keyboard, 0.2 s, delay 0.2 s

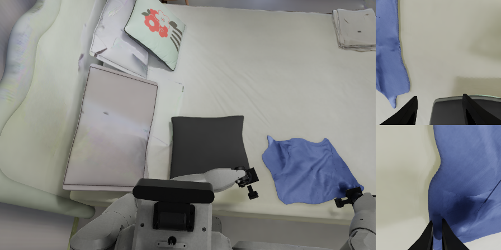R 877 1404 213, 16 94 30, -28 -25 93, 9. L 331 1321 285, 42 90 12, -86 43 -26, 50. Camera 1434, 1 91 41, 100 -1 0

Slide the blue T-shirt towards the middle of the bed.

R> a6 r3 w14 q9 x9 L> d18 f22 s6
